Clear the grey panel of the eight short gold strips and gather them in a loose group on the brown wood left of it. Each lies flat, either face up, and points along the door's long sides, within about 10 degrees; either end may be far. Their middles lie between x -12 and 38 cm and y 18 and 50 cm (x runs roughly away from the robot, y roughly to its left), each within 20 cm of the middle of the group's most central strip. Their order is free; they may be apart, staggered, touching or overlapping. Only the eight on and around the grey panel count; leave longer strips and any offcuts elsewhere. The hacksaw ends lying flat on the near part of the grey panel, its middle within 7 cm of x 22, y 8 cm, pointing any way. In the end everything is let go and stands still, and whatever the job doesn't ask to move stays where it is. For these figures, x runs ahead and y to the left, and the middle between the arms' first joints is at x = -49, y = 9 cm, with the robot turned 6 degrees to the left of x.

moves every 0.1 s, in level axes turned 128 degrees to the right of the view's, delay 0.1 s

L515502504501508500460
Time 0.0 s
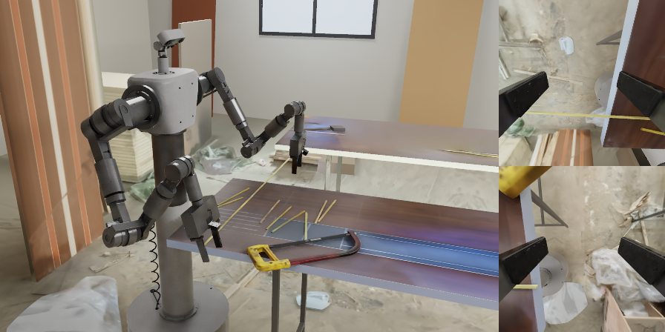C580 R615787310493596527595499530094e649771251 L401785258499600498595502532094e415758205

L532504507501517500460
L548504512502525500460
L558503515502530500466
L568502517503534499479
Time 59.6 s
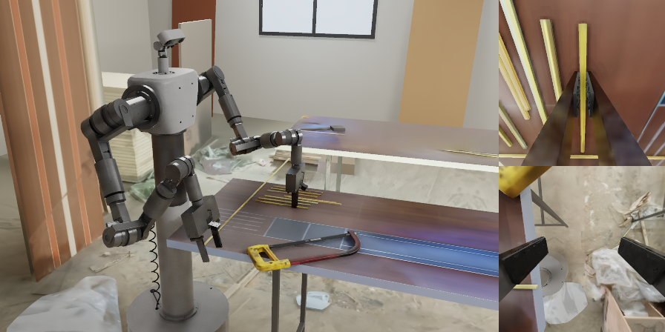C580 R615787310493596527595499530094e648771251 L471798300500600500595500531007e453743229

hold
hold
R489493512500496500466 L500493500500500500520
R478485523501492500466 L500485500500500500520
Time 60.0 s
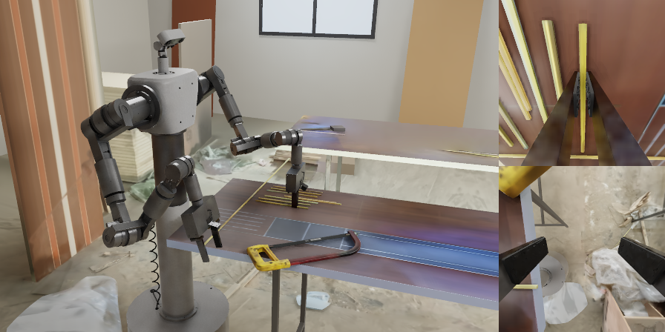C580 R614786310493596526595499531086e648770252 L471798300500600501595500531012e451743229

R466483536502488501484 L487480493500500500509e477497503
R459486544502485501500 L473478486e464501499
R452492551502483502500 L456478478
R448497554501482502500 L450477474
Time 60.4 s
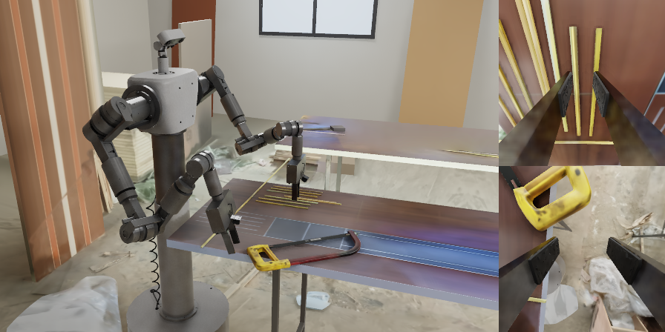C580 R600781326487596526588499548063e640764265 L463789296500600501595499531027e442743229

R447498555501482501500 L441476470
R447497556502482502500 L437474467e448503485
R451506551502483502500 L435485466e445505480
R454514547501484502500 L434496466
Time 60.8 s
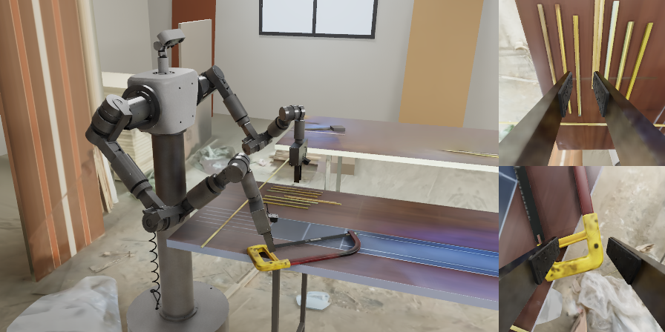C580 R576782352477594523569499572062e628752280 L436778282501600501595499531027e423746222

R463515537500488501500 L440501468
R471511530501491501500 L445501470
R484506516501495501500 L456501476
R495501504 L464501481
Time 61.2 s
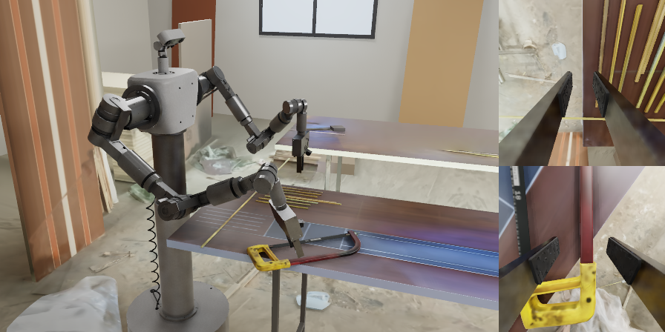C580 R565788363473594520559500581062e622745286 L415779271500600501595499532027e408748213

L481500490
L494500497e491498496
Le495498498
hold
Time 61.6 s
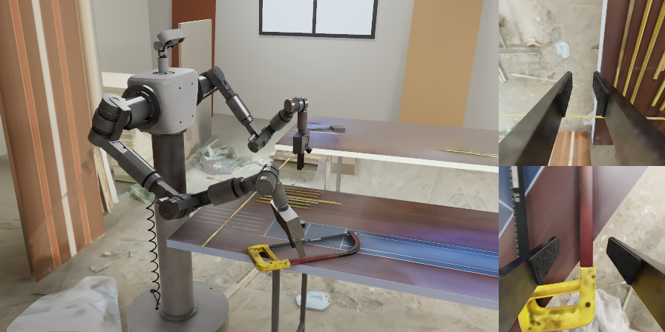C580 R564788364472594520559500581062e621744286 L408779267500600500595500531027e402748209

hold
hold
R499507503
R498515507
R499517505
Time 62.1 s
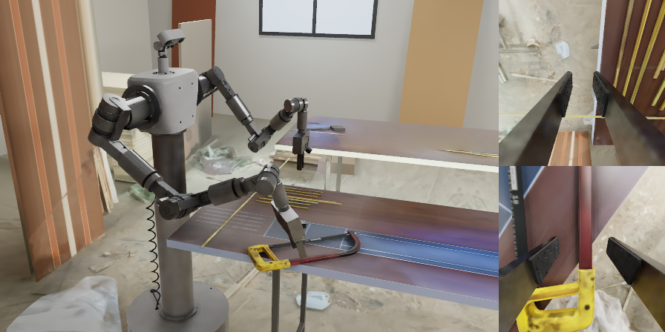C580 R563790365472594520559500581062e621745286 L408779267500600500595500531027e402748209

R500516501
R500513499
R500511499
R500506500
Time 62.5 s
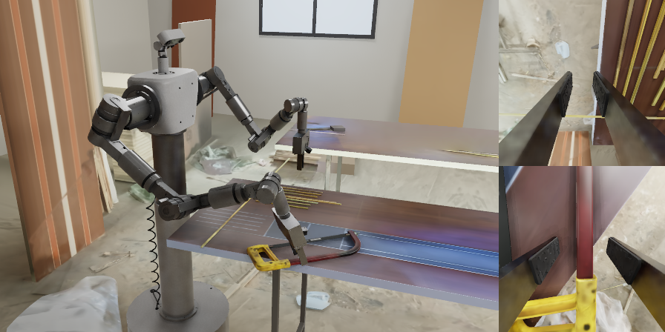C580 R563796366472594520559500581062e621746285 L408779267500600500595500531027e402748209

hold
hold
hold
R500500500500499500460
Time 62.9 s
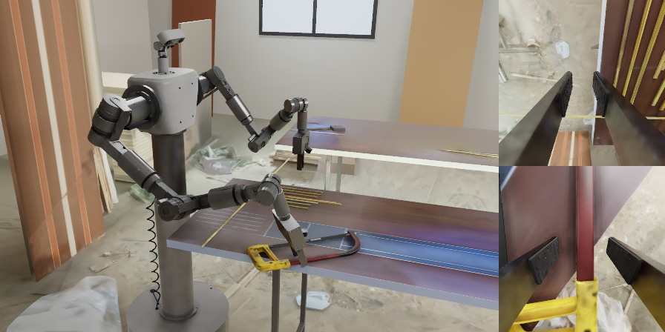C580 R563796366472594520559500581062e621746285 L408779267500600500595500531027e402748209

R500500500500499500460
R500500500500500500460
R500500500500500500474
R500500500500500500477
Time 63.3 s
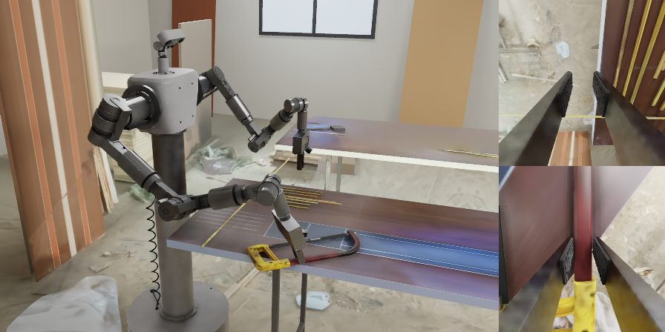C580 R563796366472594520558500581025e621746285 L408779267500600500595500531027e402748209

R500500500500500500477
R500500500500500500477
R500492500
R500485500
R490480495500505500490
R478477490500510500490
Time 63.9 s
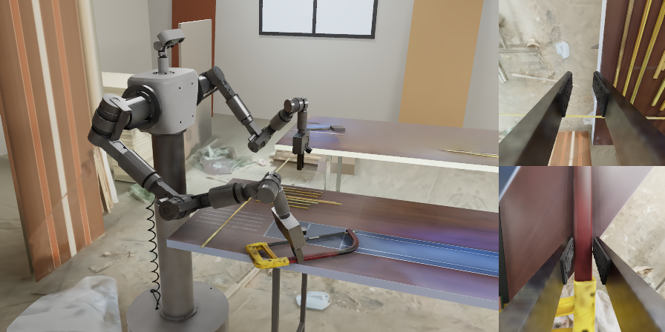C580 R563794365473594519559500580025e619745285 L408779267500600500595500531027e402748209

R465481483500515500490
R458485480500518500490
R452491476501520500490
R450497475501521500490e451501477
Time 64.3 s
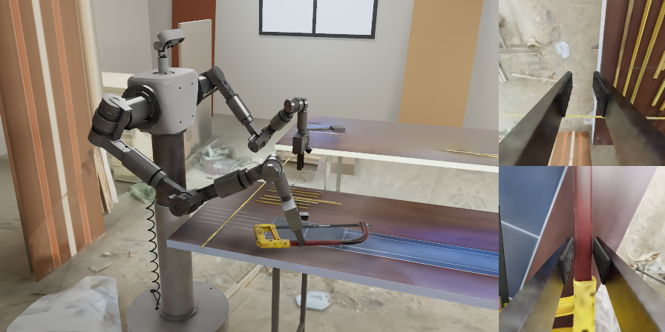C580 R549786358479594525578500563025e608745281 L408779267500600500595500531027e402748209

R451504475500520500490e452498476
R453508476500519500490
R463513481500516500490
R470518485500512500490
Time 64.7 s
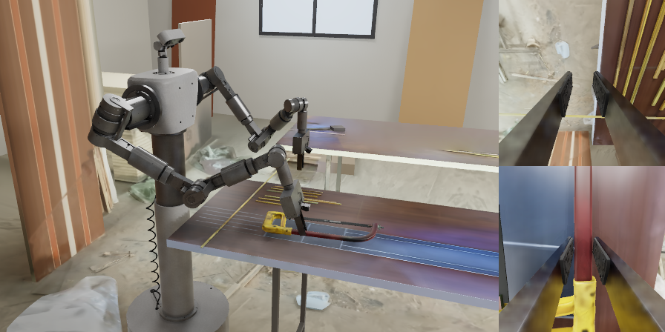C580 R530789348488594531593500537025e591744273 L408779267500600500595500531027e402748209

R484517492500506500490
R496514498
R499510500
R500507500
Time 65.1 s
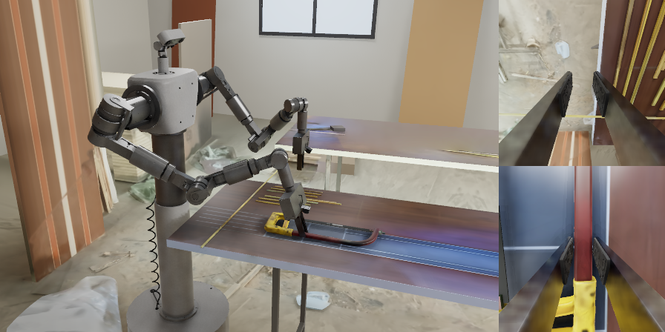C580 R524796345490594532595500530025e585744269 L408779267500600500595500531027e402748209

R500504500
hold
hold
hold
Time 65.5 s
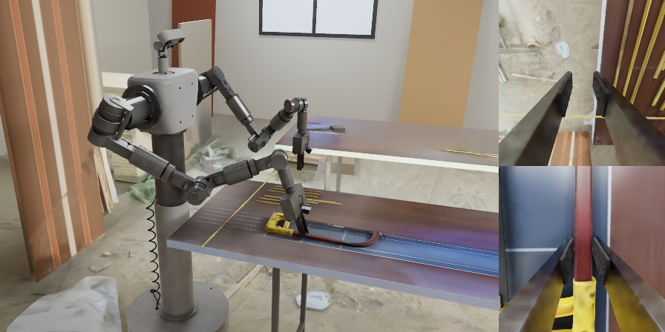C580 R524796345490594532595500530024e585745269 L408779267500600500595500531027e402748209

R500498500500500500537
R500497500500500500537
R500490500500500500526
R500482500
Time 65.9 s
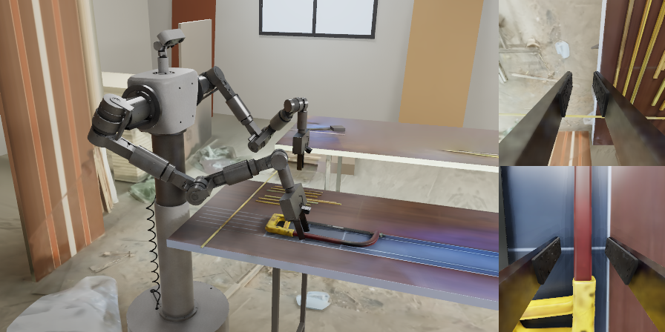C580 R524795345490594532596500529059e586745269 L408779267500600500595500531027e402748209

R515472497
R531467494
R547471490
R556477487
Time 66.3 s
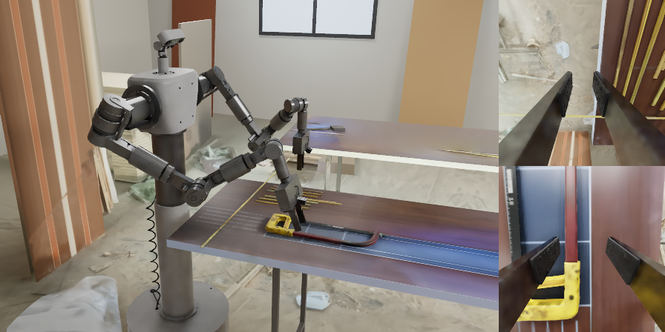C580 R532783343490594533596500530060e589746271 L408779267500600500595500531027e402748209

R561482487e539519505
R561484487e540516505
R551492489
R540498491
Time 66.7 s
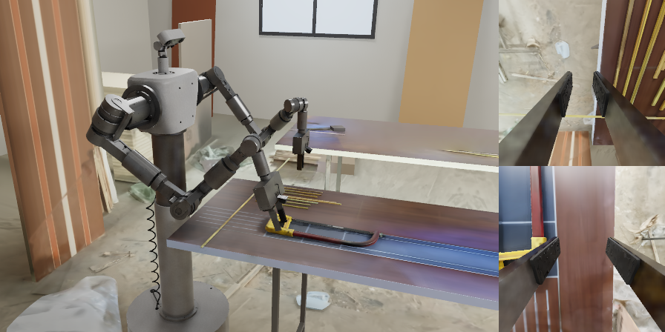C580 R559775337490594533596500529060e604753272 L408779267500600500595500531027e402748209

R522501495
R507501499
hold
hold
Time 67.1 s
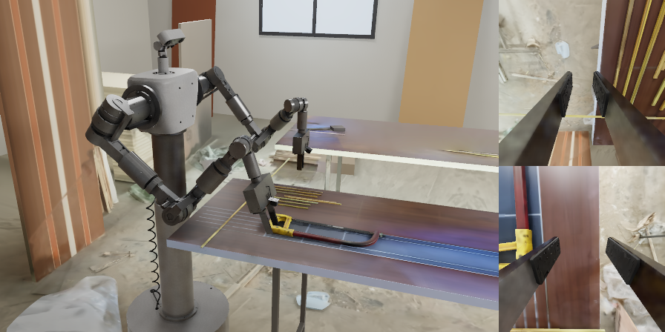C580 R565775336490594532596500529060e609755271 L408779267500600500595500531027e402748209

hold
hold
hold
hold
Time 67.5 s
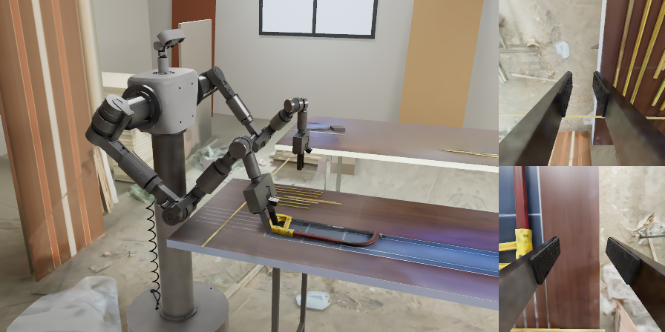C580 R565775336490594532596500529060e609755271 L408779267500600500595500531027e402748209

hold
hold
hold
hold
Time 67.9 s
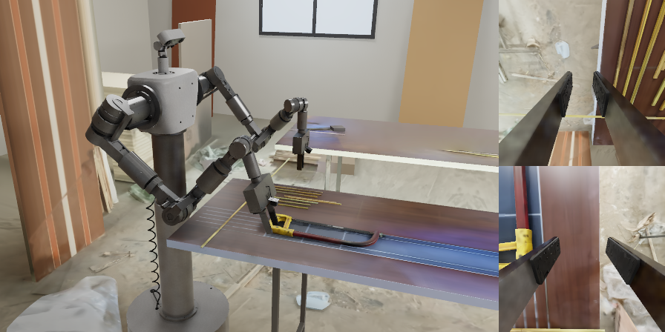C580 R565775336490594532596500529060e609755271 L408779267500600500595500531027e402748209

hold
hold
hold
hold
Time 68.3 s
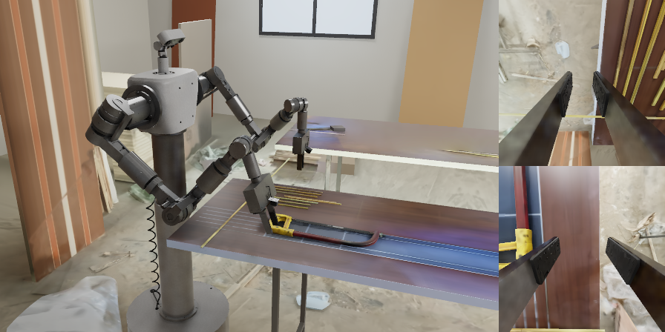C580 R565775336490594532596500529060e609755271 L408779267500600500595500531027e402748209

done
